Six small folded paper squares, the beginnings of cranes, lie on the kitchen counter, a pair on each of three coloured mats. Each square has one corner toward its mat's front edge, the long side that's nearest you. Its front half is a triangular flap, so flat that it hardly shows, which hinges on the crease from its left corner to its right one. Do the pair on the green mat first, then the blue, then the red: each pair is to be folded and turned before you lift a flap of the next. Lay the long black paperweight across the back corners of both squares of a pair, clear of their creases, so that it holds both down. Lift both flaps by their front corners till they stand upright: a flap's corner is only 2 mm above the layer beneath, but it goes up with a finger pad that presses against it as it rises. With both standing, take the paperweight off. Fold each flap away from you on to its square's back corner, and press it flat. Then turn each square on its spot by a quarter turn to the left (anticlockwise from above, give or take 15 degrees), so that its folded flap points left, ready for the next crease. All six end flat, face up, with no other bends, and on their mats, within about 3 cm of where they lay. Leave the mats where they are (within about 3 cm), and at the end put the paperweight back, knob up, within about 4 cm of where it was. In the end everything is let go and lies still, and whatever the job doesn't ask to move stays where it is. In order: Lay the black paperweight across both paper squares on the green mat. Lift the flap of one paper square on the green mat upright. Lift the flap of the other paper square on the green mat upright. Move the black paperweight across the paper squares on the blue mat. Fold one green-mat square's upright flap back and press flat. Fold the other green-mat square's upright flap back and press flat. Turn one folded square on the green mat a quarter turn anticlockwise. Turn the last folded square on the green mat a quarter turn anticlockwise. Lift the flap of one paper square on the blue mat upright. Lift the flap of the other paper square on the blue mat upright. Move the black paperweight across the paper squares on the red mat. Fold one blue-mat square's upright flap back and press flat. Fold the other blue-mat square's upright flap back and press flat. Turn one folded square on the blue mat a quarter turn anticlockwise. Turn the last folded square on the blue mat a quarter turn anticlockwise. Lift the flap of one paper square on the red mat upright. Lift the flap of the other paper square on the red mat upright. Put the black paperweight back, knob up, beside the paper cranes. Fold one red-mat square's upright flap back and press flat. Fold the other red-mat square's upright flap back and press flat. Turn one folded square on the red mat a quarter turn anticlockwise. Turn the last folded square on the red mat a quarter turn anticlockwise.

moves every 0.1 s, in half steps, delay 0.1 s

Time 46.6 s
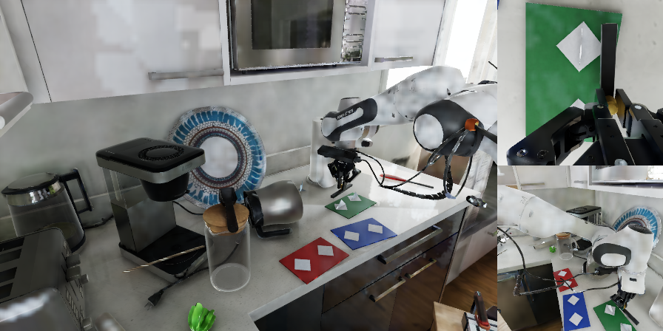C522 R589628496500600499434500575016e609532380

R508478362500528498490
R504486325502534498490
R502488302504538501490
R503490288506540501490
R505502298505536503490
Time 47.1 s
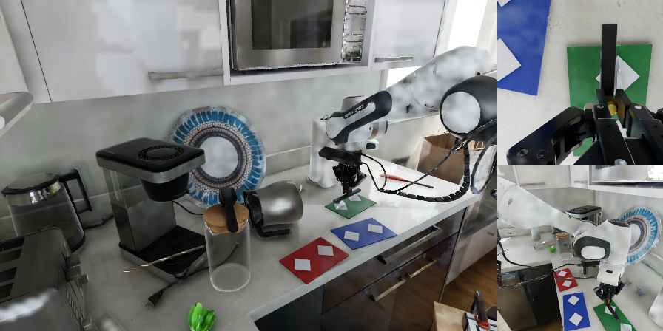C522 R589625476502600497447504585016e612521367

R506516313507532504490
R506524358507524504490
R508526397507518504490
R505516438507512504490
R504508464507508504490
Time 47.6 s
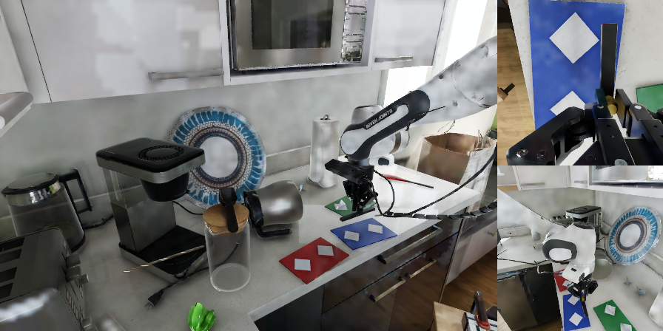C522 R589629451502600496460504591016e621512350

R500500480508506502490
R499496485508506502490
R499494487508504502490
R499494485508504502490
R499496485506504501490
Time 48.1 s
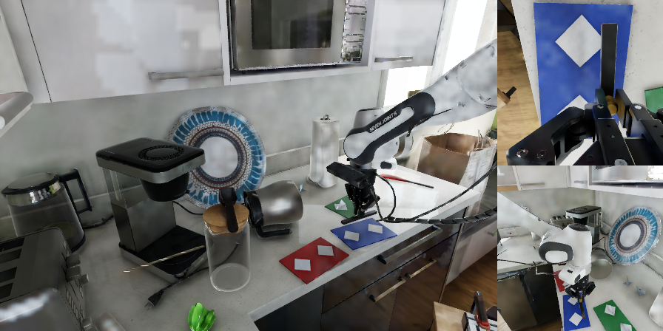C522 R589630449501600498462502592016e622511348

R499496485
R500498492
hold
hold
R501502504
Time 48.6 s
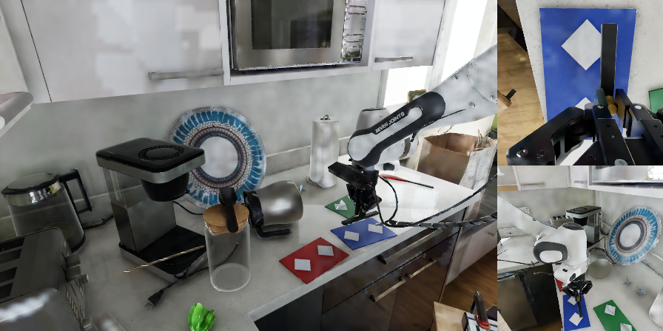C522 R589629447500600500463500593016e624510345

R501502506
R501502506
R501502506
R501502506
R501502506
R501502506
R501502506
R501502506
R499500506
R499500506
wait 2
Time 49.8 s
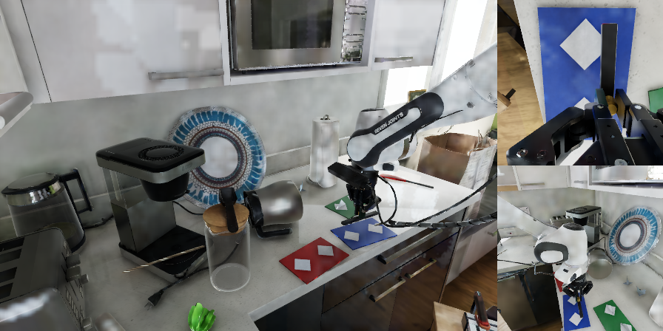C522 R589629447501600500463500593016e624510346

hold
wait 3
R501512496
R503522495500504502490
R503522495
R501528494
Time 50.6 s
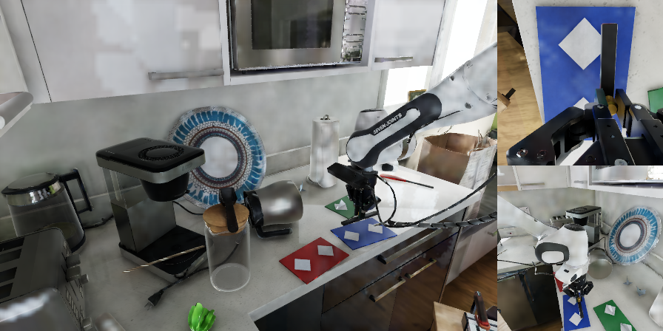C522 R589630448501600500463501593016e623511347

R500530492
R498530489500506502490
R498524489499506504490
R496522491
R496522491
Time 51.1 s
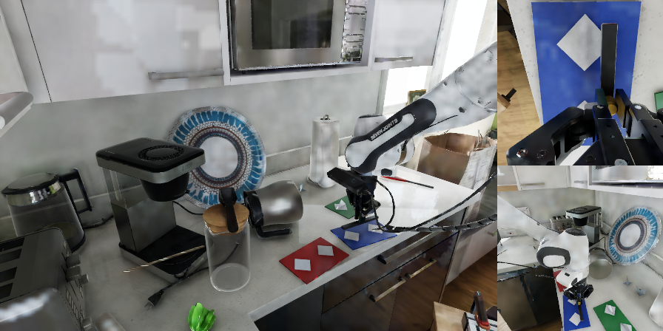C522 R590634448502600499465501594016e622511349

R496520491
R498520491
R498520491
R498516489
R498512489
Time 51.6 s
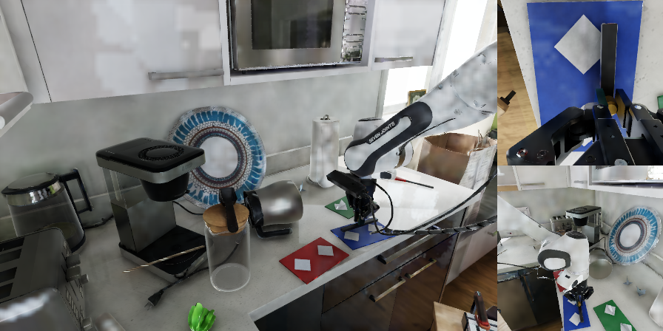C522 R590637448502600499465502594016e621512350

R498508489
R496506491
R496504491
R498504489
R500502492
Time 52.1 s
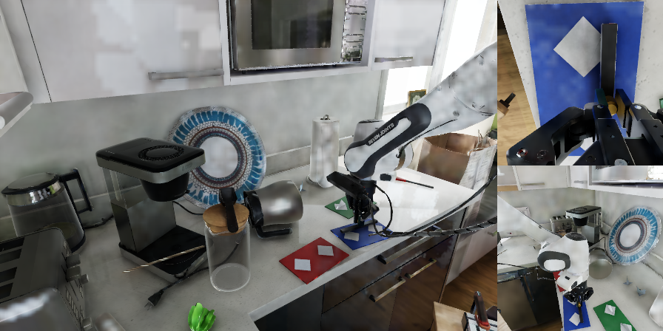C522 R590638448501600499466501594016e621512350

R499498494
R499496494
R501496494
R501496496
R500496498
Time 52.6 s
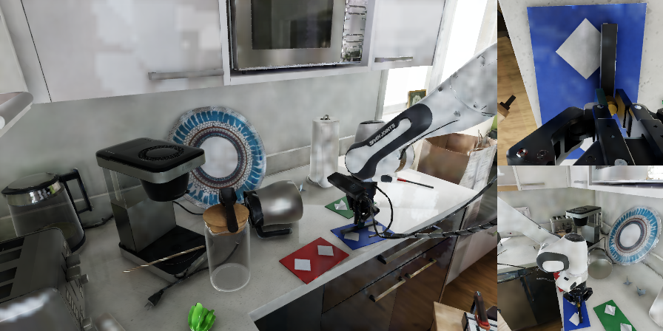C522 R590638447500600499467501594016e621512350

hold
hold
hold
hold
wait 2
R500500500500500498525
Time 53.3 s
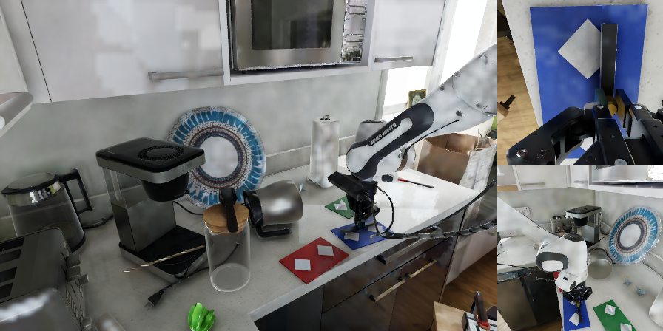C522 R590638447500600500466500594016e621512349

R500500500500500498525
R500480500500500498524
R500460500500500498515
R502450502500496498505
R503446503498492498500
